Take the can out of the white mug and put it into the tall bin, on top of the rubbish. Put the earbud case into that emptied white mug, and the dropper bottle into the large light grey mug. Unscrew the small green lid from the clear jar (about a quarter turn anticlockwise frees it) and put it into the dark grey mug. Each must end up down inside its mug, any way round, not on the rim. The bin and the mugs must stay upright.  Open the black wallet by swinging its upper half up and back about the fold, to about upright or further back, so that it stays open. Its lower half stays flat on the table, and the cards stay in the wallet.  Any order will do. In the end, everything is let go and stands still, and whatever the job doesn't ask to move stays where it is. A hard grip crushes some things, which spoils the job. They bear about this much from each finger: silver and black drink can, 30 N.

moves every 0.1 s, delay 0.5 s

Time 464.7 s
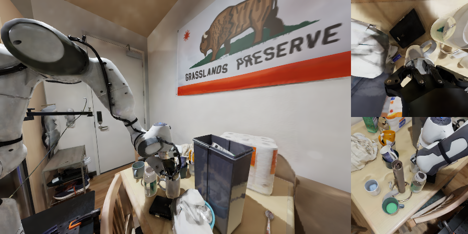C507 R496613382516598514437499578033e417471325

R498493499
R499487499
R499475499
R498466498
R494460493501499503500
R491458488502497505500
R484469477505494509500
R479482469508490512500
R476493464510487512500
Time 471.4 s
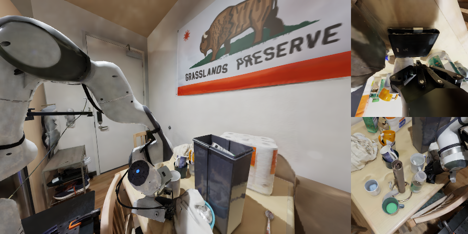C507 R483626376512580559403497523000e426475319

R503508501
R503508500
R502506500
R501504500
hold
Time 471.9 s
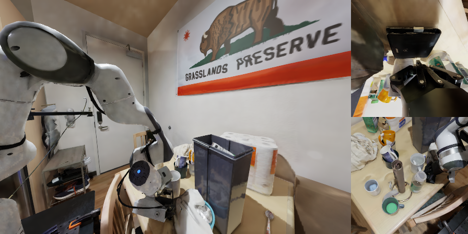C507 R483627377512580558403498523000e427476321

hold
hold
hold
hold
hold
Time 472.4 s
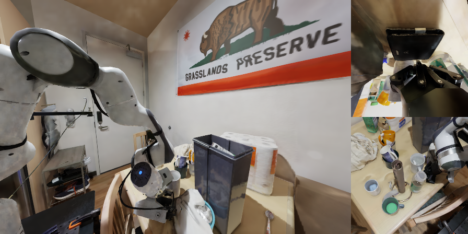C507 R483629377512581558403497523000e428477322

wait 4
R499500496497500500500
R499501493494501499500
R499501491491501499500
R499501490489502499500
R498502487487503500500
R498503485486503501500
R501503484485503500500
R503503484484503498500
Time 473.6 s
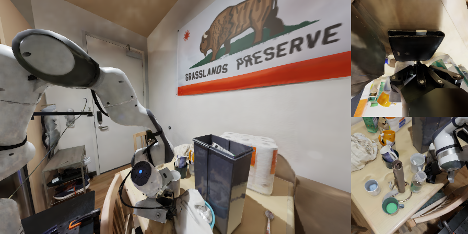C507 R484630376513582555403499523000e428477323

R507502488485503495500
R510503492486502493500
R513504496486502492500
R517506498485501492500e498515533
R519507497485502493500
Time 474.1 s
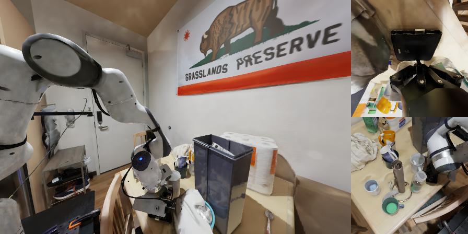C507 R484630371516590539403506525000e426477327

R519508497486503494500
R515508496490507496500
R513508494494510497500
R511508492497512497500e486512531
R509507490498513496500e481511533
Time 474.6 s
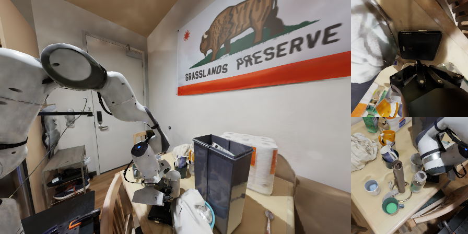C507 R487628369526594522405521524000e423478333

R505507490499514496500
R503507492501514496500
R505507490501515495500
R506507487500516495500
R507508484499518494500
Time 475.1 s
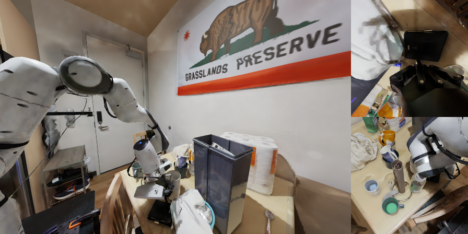C507 R491628367532594511408528529000e421482341

R507508483499520494500
R508509481498522493500
R508509479497523493500
R507509476496524493500
R507509473494524493500
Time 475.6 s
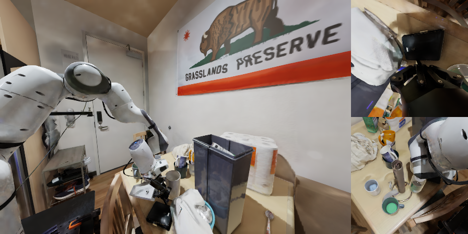C507 R490628363540592503419533548000e411484352

R507509477495518495500
R507510480495512496500
R506505486496507498500
R506501489497505499500
R503493491497504499500
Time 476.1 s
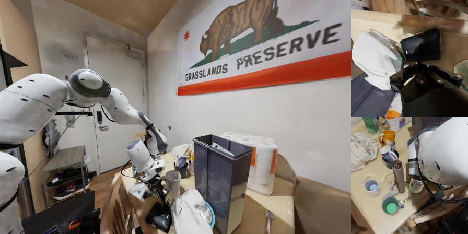C507 R490627359546589492437539567000e405489359

R500485496498504499500
R498478499499503499500
R495472502
R496476503
R498483501e500483486
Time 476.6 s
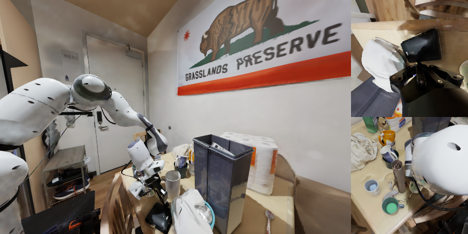C507 R490627357547587486443542570000e403492362

R499490498
R499495496
R498499497
R499499497
R500498498
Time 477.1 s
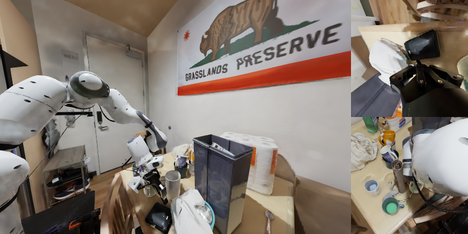C507 R489620358548586483445544571000e402489361

R501498499
R501498500
hold
hold
hold
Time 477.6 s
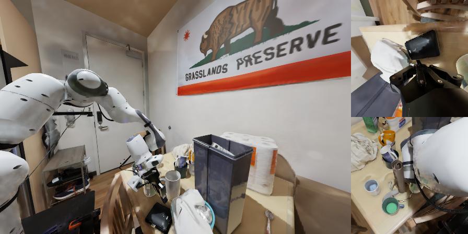C507 R489620357548586483445544571000e401487359

hold
hold
hold
hold
R499501485506497502540
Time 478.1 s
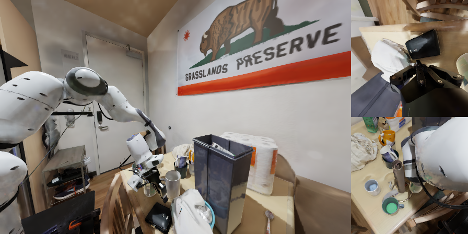C507 R489619357547587484445543572000e402486358

R497502471513494503540
R495502461519491506540
R491500458524490508540
R487499471525489511540
R487498484526489513540
R489496494527490514540
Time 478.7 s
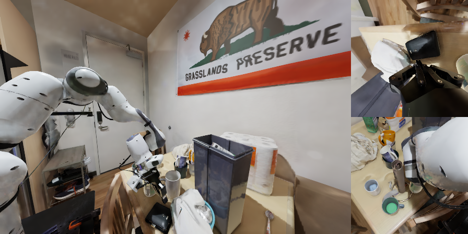C507 R489620354547587487443541571013e403484355

R491496501527492515535
R490497503525493516525
R489499503523493517515
R489503503515494520505
R491506501508494522500
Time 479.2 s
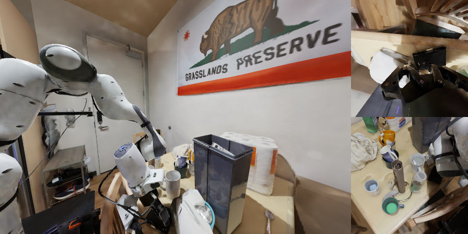C507 R488623340536593509433519572057e407476343

R493511504502495521500
R497516507499496520500
R500522509498497514500
R501527509498499509500
R502523509499500505500
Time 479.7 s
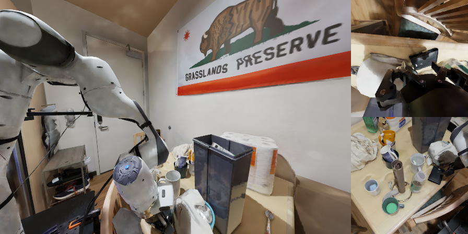C507 R485623339511593536425484564087e413470328

R501517511500500503500
R497511511
R494506509
R489504506
R484504503
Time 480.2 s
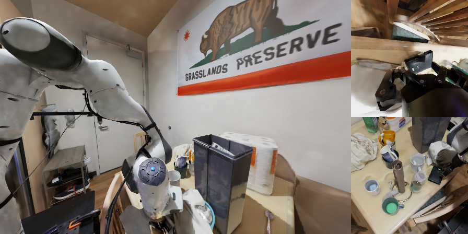C507 R483627341495594535426473561087e416473329

R479503502
R477501502
R477499501
R477497501
R477496501
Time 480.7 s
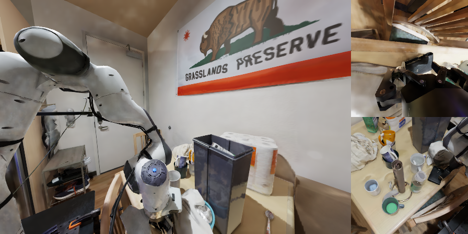C507 R481630343493594534426472561087e418475332

R477496501
R484496501
R491496501
R501496499
R508496498501499499500
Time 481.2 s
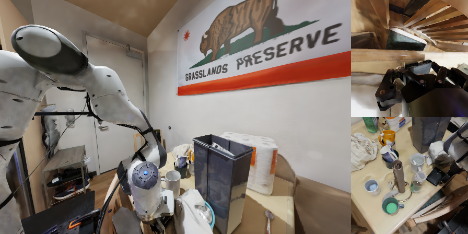C507 R472631342492594534427471562087e416473332

R511496496
R513496496501496501500
R514497498502495503500
R514498500502493506500
R514500500503493508500
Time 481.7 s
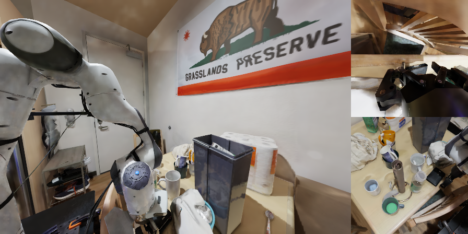C507 R468631342492594534427471562087e414472330

R514502499502493508500
R511504498501496506500
R508505498500498504500
R506506499500500503500
R504505499
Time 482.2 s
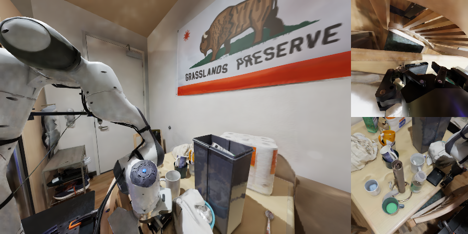C507 R472629342487593534423469555087e415472330

R503504500
R503503500
R504503500
R503502499
R502501500
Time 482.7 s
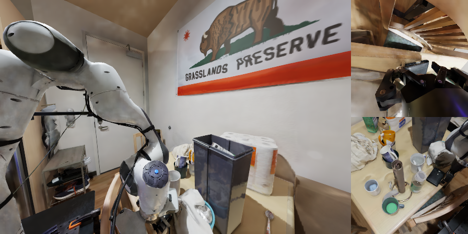C507 R473629341483593533422467552087e417473331

hold
hold
hold
hold
hold
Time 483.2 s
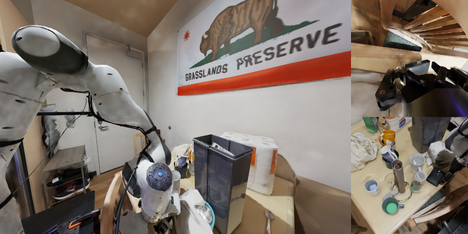C507 R474630341481592534423464553087e418475332

hold
hold
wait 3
R504498499500501501500
R508497498500503501500
R512497502500503501500
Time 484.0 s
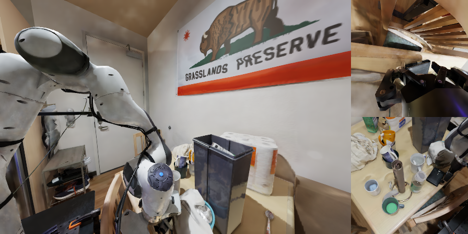C507 R475630341481592534423464553087e418475333

R515498507
R516499512
R516501514
R510504513
R503506512
R497507508
R494506505
R493506502
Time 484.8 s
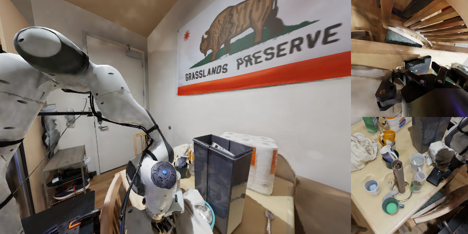C507 R478628343482592536425464555087e418475333

R492505501
R491505500
R491505500
R489498502
R488491504
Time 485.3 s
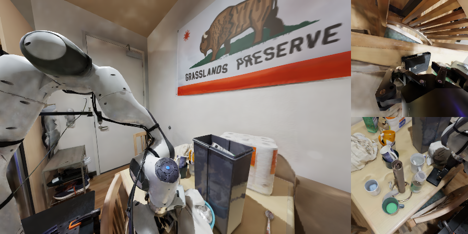C507 R479628347481592535425463555087e418476334

R486484505
R486478506
R487474506
R487471506
R486471506
R484471507
R482471510
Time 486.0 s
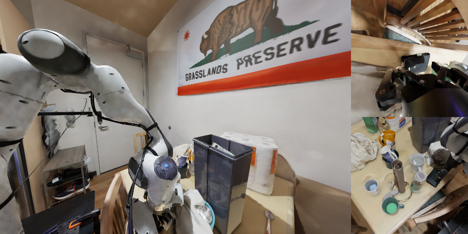C507 R477627349480592535425463555087e416474333

R480472512
R477473515
R476474516
R474477518
R474480518
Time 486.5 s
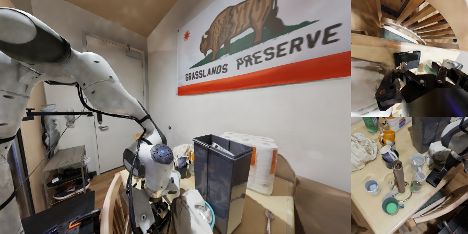C507 R472617353479591534426462555087e408468325

R475484518
R476487517
R483491512
R486494511
R488496509
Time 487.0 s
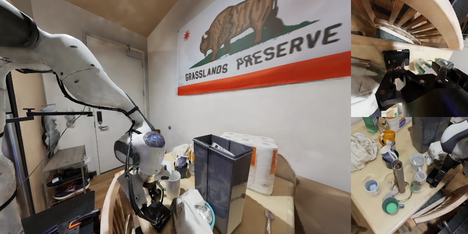C507 R464609360478592534426462555087e402463315

R490498509
R493498506499500497500
R495498505
R496498505
R495498506500499497500
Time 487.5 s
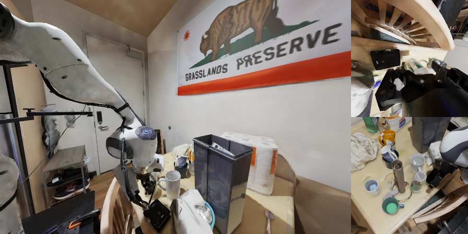C507 R457607365478591535426461555087e398461309

R494498506500499497500
R494499507500500497500
R496499506500500497500
R499499504500500497500
R501498503500500497500
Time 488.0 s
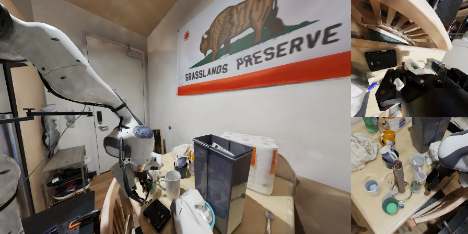C507 R453606368478591535426461555087e397461308

R502498502500501497500
R502498502500501496500
R502498501500501496500
R501498501
hold
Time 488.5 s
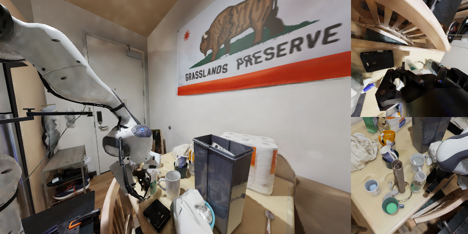C507 R451607369477591534426461555087e397461308

hold
hold
R501500498
R501501498
R501501498
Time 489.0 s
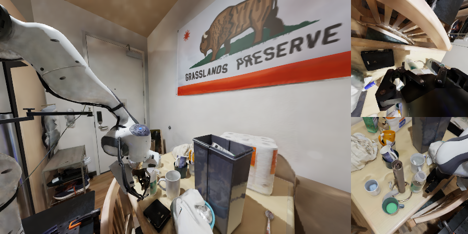C507 R451606370480592534425463555087e396460307

hold
hold
hold
hold
R511504491501500502500
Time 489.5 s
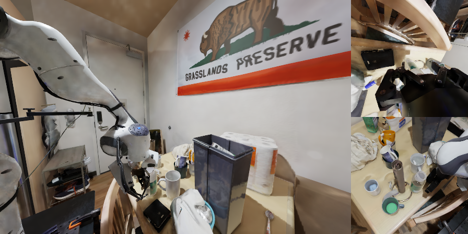C507 R451606370481592535425464555087e396460306

R522508481502501503500
R527509477503501504500
R534511474504501505500
R538512475504501505500
R536512479503500504500
R539514478503500504500
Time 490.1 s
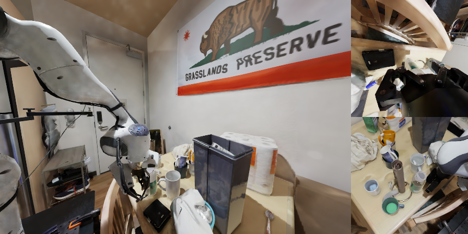C507 R453606368481592535426463556087e397461307

R540515477504500505500
R537514479504500504500
R539518478504500504500
R539521480503500504500
R533519485503499503500
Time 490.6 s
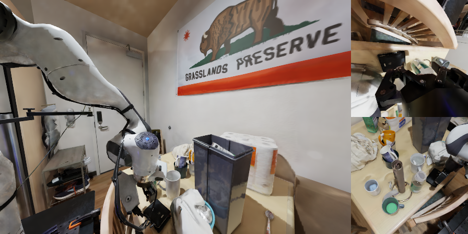C507 R463609357478589539430458557087e402463313

R527525491502499502500
R520527497502498502500
R515527502502498501500
R512526505502498501500e525523522
R510522507e521519517
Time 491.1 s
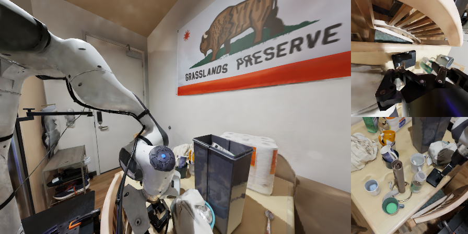C507 R473613349475587543433452557087e410467321

R509518507502498500500
R509514507503499499500
R509512507503499499500
R509512507503499499500
R509512507
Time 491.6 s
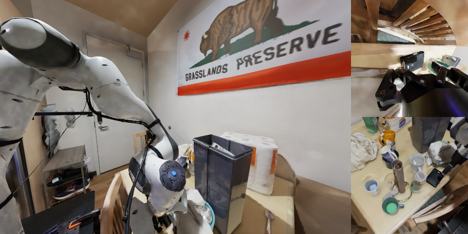C507 R477622346473586543435451557087e418474330

R509511506
R508508506
R508506506
R508503506
R508502506502499499500
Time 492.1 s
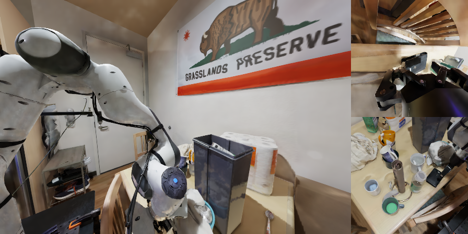C507 R477626346473586544435450557087e421476332

R508502505502499499500
R508502505502499499500
R507502505
R504502503
R502501501
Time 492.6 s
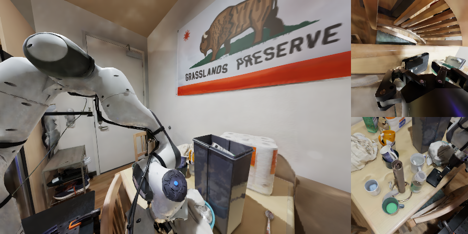C507 R477628347473586543435450557087e422478333

hold
hold
hold
R500498499
hold
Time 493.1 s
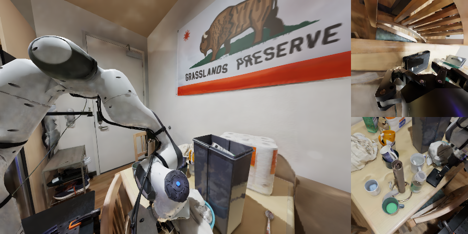C507 R479629348473585545434450556087e423479334

hold
hold
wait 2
R495498504499498502500
R491498508498497504500
R491498508498497504500
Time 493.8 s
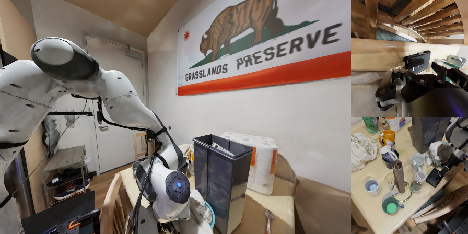C507 R479629348473585545434450556087e424480335

R492498506497497504500
R494498503497498503500
R495497501497499502500
R494493502499500503500
R493488503502501505500
R492483504503502506500
R493478504504502506500
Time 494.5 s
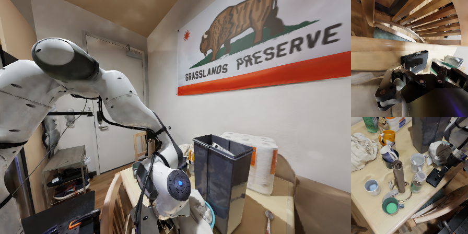C507 R478628350470584545434448553087e423480335

R492475504503502505500
R491473505501501504500
R488472506500501503500
R485471507
R480471509
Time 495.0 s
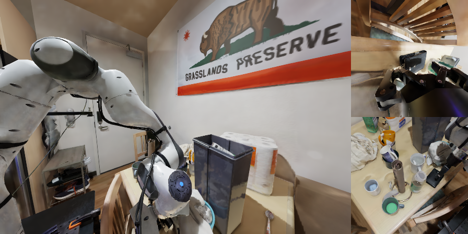C507 R476626351468582548436444552087e423479334

R477471511
R473472513497500501500
R472474514495500500500
R470477515493500499500
R469479517493500498500
